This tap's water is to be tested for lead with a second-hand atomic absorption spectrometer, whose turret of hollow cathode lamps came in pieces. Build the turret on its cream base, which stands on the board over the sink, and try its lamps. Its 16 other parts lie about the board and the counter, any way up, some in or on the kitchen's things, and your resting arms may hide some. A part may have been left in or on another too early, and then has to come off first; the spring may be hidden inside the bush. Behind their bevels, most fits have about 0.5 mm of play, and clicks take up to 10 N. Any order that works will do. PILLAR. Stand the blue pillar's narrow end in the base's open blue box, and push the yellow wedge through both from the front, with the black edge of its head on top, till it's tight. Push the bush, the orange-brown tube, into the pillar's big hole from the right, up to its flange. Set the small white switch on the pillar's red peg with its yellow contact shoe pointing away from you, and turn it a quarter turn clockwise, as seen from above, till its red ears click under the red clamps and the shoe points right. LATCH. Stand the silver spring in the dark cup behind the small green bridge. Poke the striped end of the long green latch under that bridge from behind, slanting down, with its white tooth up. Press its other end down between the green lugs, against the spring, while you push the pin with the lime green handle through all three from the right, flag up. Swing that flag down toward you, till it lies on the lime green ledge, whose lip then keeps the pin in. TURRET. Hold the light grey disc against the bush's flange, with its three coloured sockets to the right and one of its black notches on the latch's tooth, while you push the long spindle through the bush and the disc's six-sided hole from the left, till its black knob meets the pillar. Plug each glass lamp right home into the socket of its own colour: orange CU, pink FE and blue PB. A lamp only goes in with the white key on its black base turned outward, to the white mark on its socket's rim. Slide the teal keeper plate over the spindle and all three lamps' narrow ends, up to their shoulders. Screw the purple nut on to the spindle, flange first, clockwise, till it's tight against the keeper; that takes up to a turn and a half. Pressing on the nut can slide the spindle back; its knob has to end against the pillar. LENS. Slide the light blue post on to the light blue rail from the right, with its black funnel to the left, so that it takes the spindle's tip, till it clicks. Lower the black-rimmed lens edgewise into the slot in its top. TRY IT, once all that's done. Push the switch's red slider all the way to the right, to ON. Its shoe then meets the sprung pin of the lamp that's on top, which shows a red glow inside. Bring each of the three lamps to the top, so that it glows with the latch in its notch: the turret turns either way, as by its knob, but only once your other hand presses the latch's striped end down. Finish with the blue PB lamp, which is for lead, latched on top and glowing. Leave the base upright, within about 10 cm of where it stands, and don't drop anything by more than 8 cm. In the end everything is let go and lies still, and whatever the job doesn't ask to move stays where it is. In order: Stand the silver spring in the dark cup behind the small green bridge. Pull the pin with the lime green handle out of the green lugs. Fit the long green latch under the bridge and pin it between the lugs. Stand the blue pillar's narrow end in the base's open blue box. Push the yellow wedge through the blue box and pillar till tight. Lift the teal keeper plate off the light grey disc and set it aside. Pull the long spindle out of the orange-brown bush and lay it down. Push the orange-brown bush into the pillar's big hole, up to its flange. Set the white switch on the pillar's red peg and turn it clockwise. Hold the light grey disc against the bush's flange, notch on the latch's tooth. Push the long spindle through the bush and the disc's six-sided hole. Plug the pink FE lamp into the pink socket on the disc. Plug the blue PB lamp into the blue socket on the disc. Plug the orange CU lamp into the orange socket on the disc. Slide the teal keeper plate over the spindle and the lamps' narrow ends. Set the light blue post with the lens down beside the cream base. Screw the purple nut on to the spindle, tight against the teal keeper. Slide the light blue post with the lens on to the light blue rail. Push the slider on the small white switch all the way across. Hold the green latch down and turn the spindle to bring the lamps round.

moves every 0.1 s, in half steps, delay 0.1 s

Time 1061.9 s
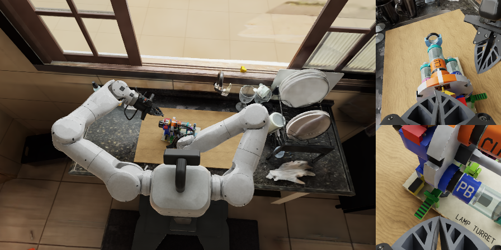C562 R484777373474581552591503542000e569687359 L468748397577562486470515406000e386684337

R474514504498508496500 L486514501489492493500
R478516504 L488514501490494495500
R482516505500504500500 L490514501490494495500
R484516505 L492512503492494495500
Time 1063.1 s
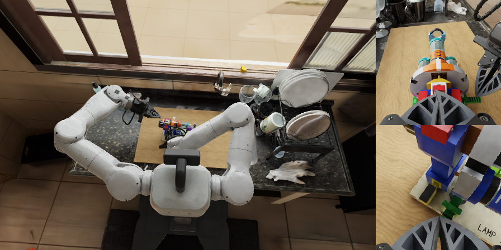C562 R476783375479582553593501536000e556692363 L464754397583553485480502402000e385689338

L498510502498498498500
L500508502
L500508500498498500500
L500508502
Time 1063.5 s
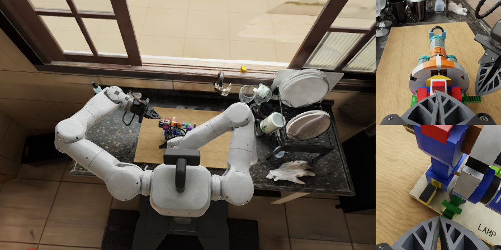C562 R476783375479582553593501535000e556692363 L463756397584552485481501402000e386690338

L500508500498498498500
L500508500
L498508502
Re494492498 L498508502498498498500
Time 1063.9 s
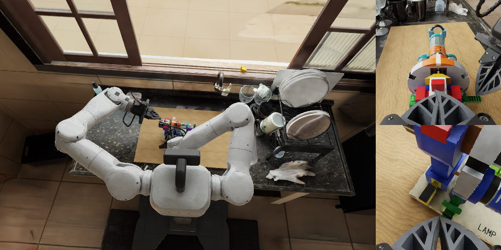C562 R476783375479582553594501535000e555692363 L464757397584552485482500402000e386690339

Re494492498 L500508502
L500510502
L500508502498498500500
L500506502
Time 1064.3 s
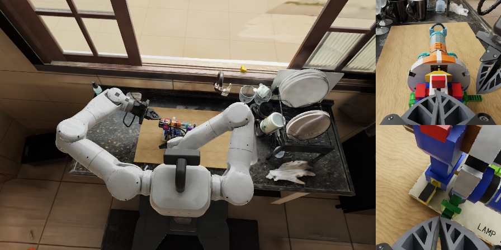C562 R476784375479582553594501535000e555691363 L463759397585551485483499402000e386691339

hold
hold
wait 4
L506502498
L512502497500502500500
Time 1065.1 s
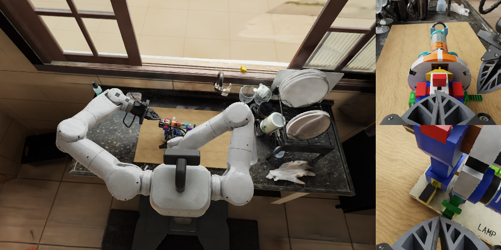C562 R476783375479582553594501535000e555691363 L464759398585551485484499401000e386691340

L514502495
L512500495
L512498495
L512498497
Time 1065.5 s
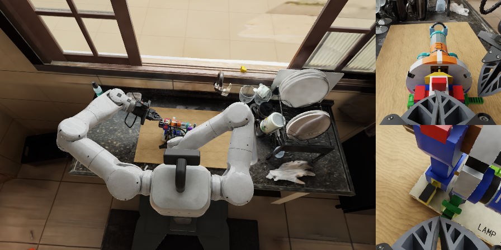C562 R476783375479582553594501535000e555691363 L466760397585551485483499401000e387691340

L512498497502502498500
L508498497
L506500498
L508498497
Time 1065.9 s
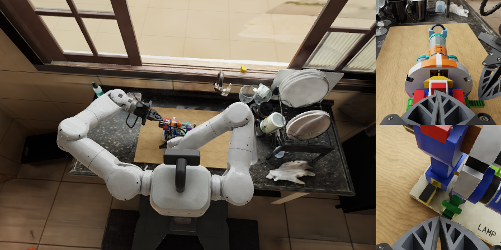C562 R476783375479582553594501535000e555691363 L467760397585550484482499402000e387691341

L510498497
L510496497
L510496497
L508496497
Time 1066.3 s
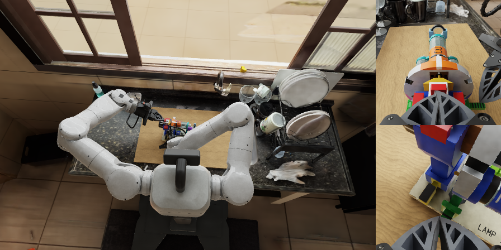C562 R476783375479582553594501535000e555691363 L468760396585550484483499402000e387691341

L508496497
L510496497
L510496497
L510496497
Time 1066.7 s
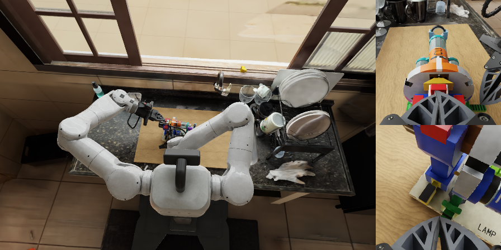C562 R476783375479582553594501535000e555691363 L469760396585550485483499402000e387691341

L512496497
L510494497
L506494498
L506494498
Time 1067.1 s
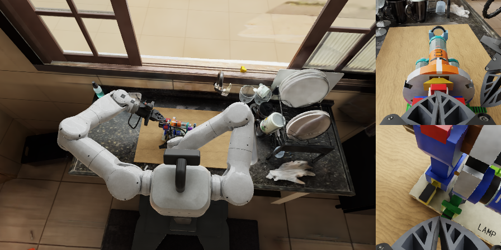C562 R476783375479582553594501535000e555691363 L470760396585550485483499401000e387690341

L506494498
L506494498
L506496498
L506496498
L506496498
L506496498
L506496498
L506496498
L506496498
L506496498
L506496498
L494494500
L482492503
L472492506
L473494508
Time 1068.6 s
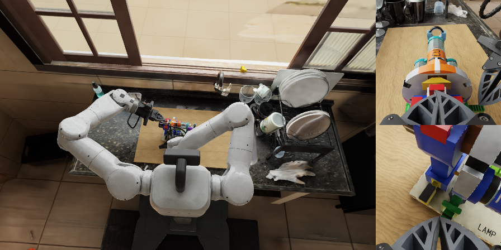C562 R476783375479582553594501535000e555691363 L469759396585550484482499402000e387690341

L473494508
L468494506
L467494508
L471496508
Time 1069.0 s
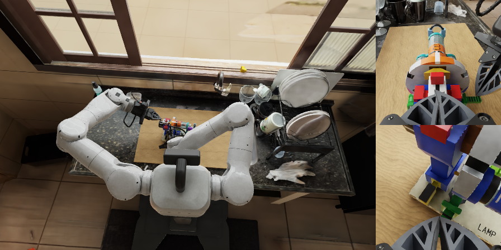C562 R476783375479582553594501535000e555691363 L463758397585550484481499402000e386691340

L480508505490498499520
L488520503482498497520
L492528501480498497515
L494520500486498499500
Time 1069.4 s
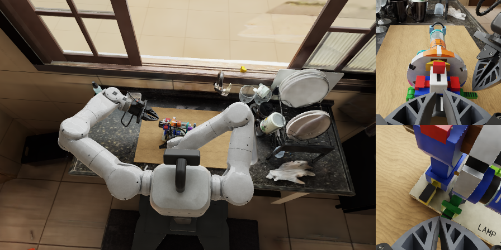C562 R476783375479582553594501535000e555691363 L460760398586547481483492402018e387692342

L494518502488500499533
L496518502490500499533
L496520500490500499521
L494516500490500499500
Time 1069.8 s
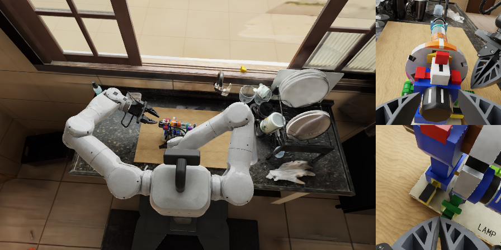C562 R476783375479582553594501535000e555691363 L459763399587545478483484403050e390695346

L494516502492500499500
L496516500492500501500
L496514500492500501500
L496510500494500498500
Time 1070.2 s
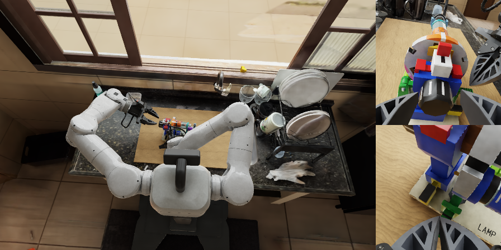C562 R476783375479582553594501535000e555691363 L458766399587543475483479404053e392697348

L498506500
L498506500496500500507
L498506500494500500507
L496508500492500501505
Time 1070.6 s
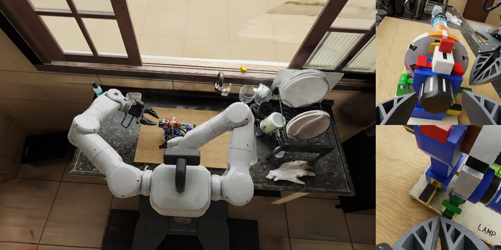C562 R476783375479582553594501535000e555691363 L458767399587541474483476405057e393699349

L496508500494500498500
L496508500494498498500
L498508500494500500500
L498508500494500500500
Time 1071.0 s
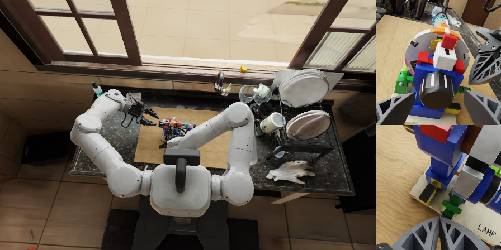C562 R476783375479582553594501535000e555691363 L458769399588540473483471406060e394701351

L498508500494500498500
L496508498492500499500
L496508500494500500500
L498508500494500500500
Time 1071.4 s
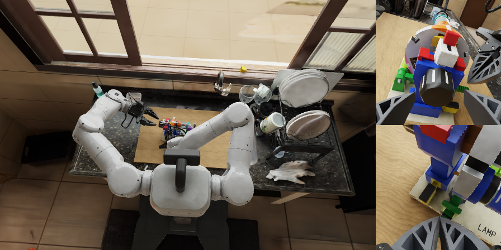C562 R476783375479582553594501535000e555691363 L457770399588538471483467407060e395702352

L498506500
L498504500
hold
hold
